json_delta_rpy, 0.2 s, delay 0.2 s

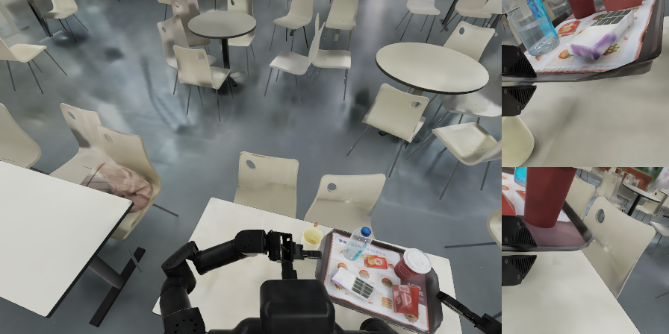R 182 -601 160, 78 36 -52, -23 -60 -77, 10. L 342 -183 161, 15 -79 -59, 22 61 -76, 10. Camera -55 78 1170, 66 0 -75, -1 -100 -1

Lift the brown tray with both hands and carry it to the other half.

{"right": {"position": {"x": 3.7, "y": 10.8, "z": -0.3}, "rotation": {"roll": 0.0, "pitch": 0.2, "yaw": 0.2}, "grip": 0.00}, "left": {"position": {"x": 2.0, "y": 12.2, "z": 0.0}, "rotation": {"roll": 0.2, "pitch": 0.1, "yaw": 0.6}, "grip": 0.00}}
